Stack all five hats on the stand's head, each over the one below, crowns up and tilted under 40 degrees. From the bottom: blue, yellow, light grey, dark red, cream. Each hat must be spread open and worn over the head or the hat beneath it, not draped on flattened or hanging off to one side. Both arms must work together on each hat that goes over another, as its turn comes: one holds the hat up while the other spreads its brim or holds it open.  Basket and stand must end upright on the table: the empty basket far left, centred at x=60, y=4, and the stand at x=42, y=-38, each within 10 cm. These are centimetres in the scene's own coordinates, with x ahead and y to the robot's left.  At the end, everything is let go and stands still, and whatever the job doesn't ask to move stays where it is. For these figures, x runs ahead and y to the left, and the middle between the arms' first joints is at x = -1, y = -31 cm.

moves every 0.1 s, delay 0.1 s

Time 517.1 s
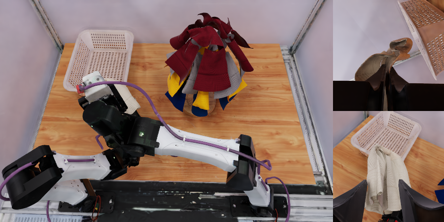C560 R452650356458520589588486545048 L469691369511515598451587492005

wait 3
R507490490 L498499500
R513481480500500501500 L496498500
R515478479 L496498500
R526472478500502506482 L495497501500500499496
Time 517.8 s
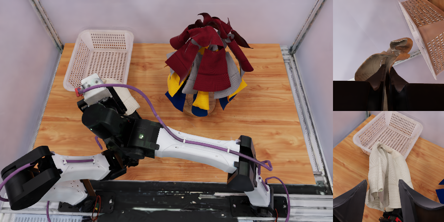C560 R452649351456520587587486547048 L468690368512515598452588493005

R535469482499503509482 L494497502500499498496
R534476488499504509487 L493498502
R535472489499504514500 L491496502499498494496
R536473489499504518500 L490494502499498491496
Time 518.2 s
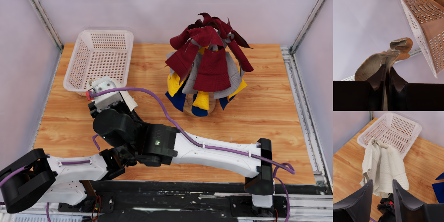C560 R460641346454517587588492548030 L467689368511514598454588493005

R534479490498503518500 L489493502499498488496
R536474491498503522500 L487489503499497483496
R536469491497503526500 L486487504499496479496
R527476494498503522500 L489490504498497482496
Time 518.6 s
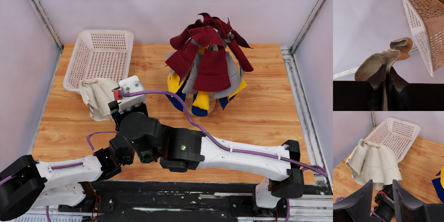C560 R472635342452511587588509547030 L462685368509512599466594492005

R523479496497502523500 L489486505499497479496
R519483497496502525500 L489482506499497477496
R517490499495501526500 L488475506500496472496
R517488499494500528500 L487469507501496469496
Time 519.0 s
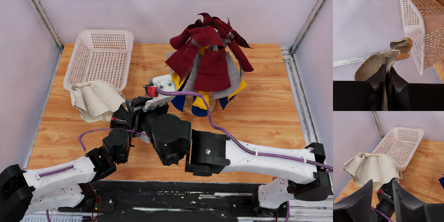C560 R480629340452503588584529546030 L456683368507512599483598490005

R517484500494499530500 L490467506501496468496
R516483501494499531500 L491470506500497468496
R515485501494498531500 L494470506499497469496
R514486502494498531500 L494469505499498469496
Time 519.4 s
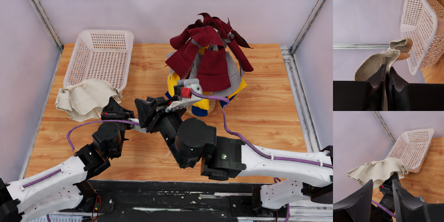C560 R487625339452494587572553543030 L452675369505508600512599491005

R511488503495497530500 L495468505500498468496
R508489503495497528500 L495468505500498468496
R502490503495496525500 L495469505500498468496
R497491503495495523500 L495468505500498468496
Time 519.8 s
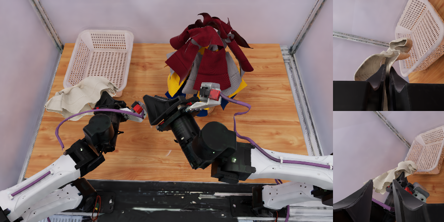C560 R492622339454486588554573540030 L449667370503507600539592493005

R494494504496494520500 L494467504500498468496
R492497504496493518500 L494466503500499467496
R491498504497493517500 L495466503501499467496
R491497503497492517500 L495467503501499467496
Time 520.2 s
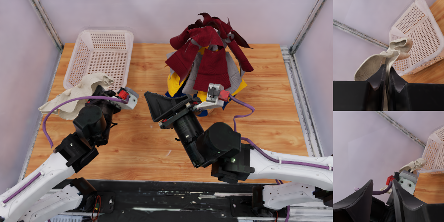C560 R492621340454482587540583539030 L447660371501506600560580495005

R491497502497492517500 L496467503501499467496
R491497502497492517500 L496467503501499468496
R491497502497492517500 L498467503501500467496
R491497503497492517500 L499469503501500467496
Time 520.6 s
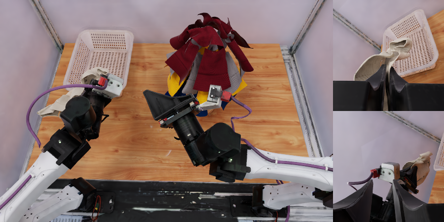C560 R491620340452476585521590537030 L443651371499504600582557498005

R490498503497492517500 L501470504501501467496
R489499503497492516500 L501470503501501467496
R488501503497492516500 L502470504501501467496
R486503504496493515500 L502471504501501468496
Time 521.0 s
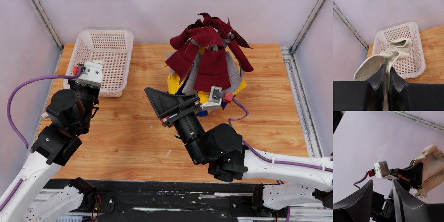C560 R492618340453470583502594535030 L442643370498503600595531501005

R485505504496493515500 L502471504501501468496
R485505504496492514500 L502470503502501467496
R486505504497492514500 L502469503502501467496
R487504505497492515500 L502468503502502467496
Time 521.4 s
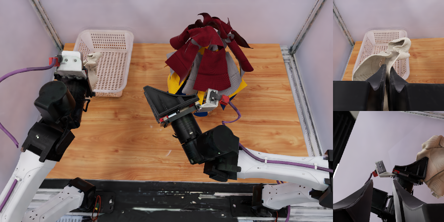C560 R491617340454467582485594530030 L441637371497503600600504503005

R486504504497492515500 L502468503502502467496
R486505504497492515500 L502468503502502467496
R486505504497493514500 L503469503502502467496
R488504504497493514500 L503468503503501467496
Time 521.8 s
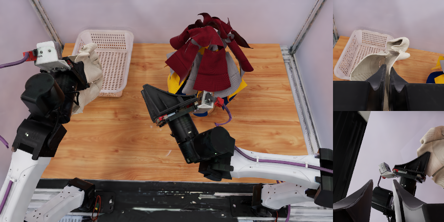C560 R490617341455463581470592526030 L440630371497503600598479504005

R488504505497493514500 L502468503503501467496
R488504505497493515500 L502468503503501467496
R488506505499494510500 L501469503503501467496
R488507504500495505500 L502471502503501467496
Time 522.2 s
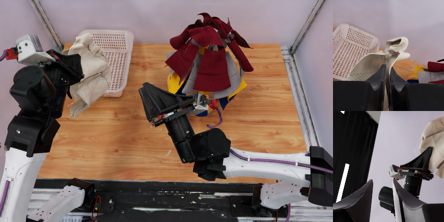C560 R489616341458458581452586520030 L439623372495502600586450505005

R490507504501497501500 L503473502503502467496
R491506503 L504473502503502467496
R489508503501498497500 L503472502503502466496
R488510504501498496500 L503472502504502466496
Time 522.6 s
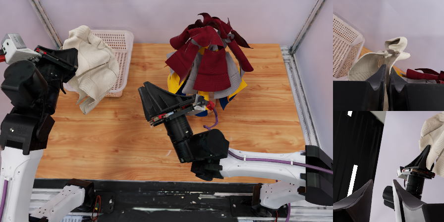C560 R490615341459456580449584519030 L439619372495503600571430506005

R488510503501498496500 L503472502504501466496
R491508502500499496500 L503472502504501467496
R495504500 L502470502504501467496
R498501500 L500470502504501467496
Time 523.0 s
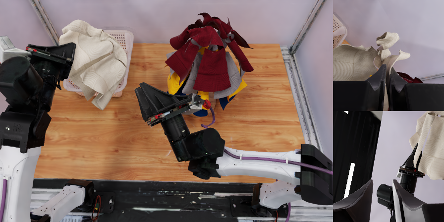C560 R487618342457457579450585519030 L439615372496504600549413505005

L500475502504501475496
L502476501504501477496
L502477501504501478496
L501475500504501478496
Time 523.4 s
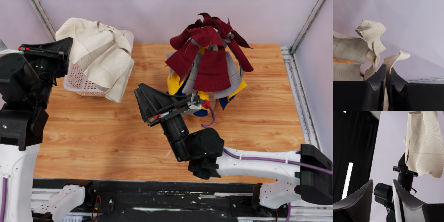C560 R486619342456458579452586519030 L439611373496504600526403505005

R502498500 L500474501505501478496
R502497500 L500474501505500478496
R502496500 L500475501505500478496
R502497500 L500477500504500483496
